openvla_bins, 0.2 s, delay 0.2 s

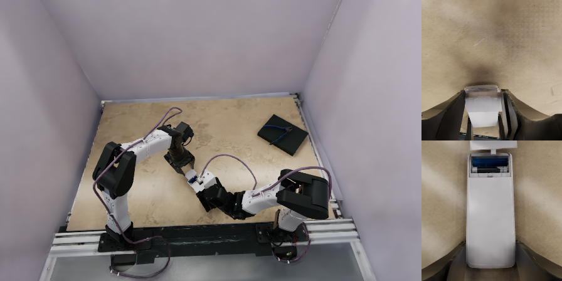R -15 235 961, -53 -15 84, 74 -56 37, 54. L -108 130 1001, 7 53 84, 75 -59 31, 45. Camera 945, -2 -56 -83

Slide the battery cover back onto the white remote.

127 128 128 127 127 127 37 128 131 132 128 128 128 0
